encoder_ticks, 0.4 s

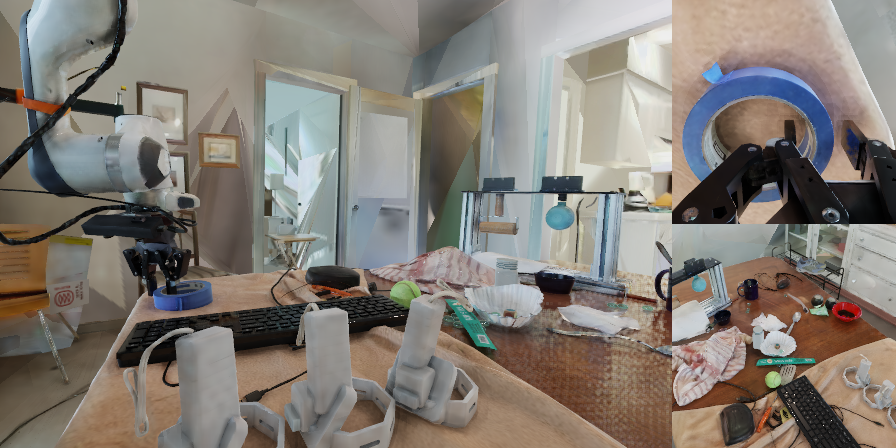R joints 35 20 7 -142 -22 171 23, 363 361 29, 14 11 -98, -62 79 0, 40. Camera 173 -392 228, 66 75 -7, 75 -66 3
2443,2273,2126,430,1803,3992,2312,40

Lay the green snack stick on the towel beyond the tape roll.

2442,2259,2126,418,1803,3992,2312,40
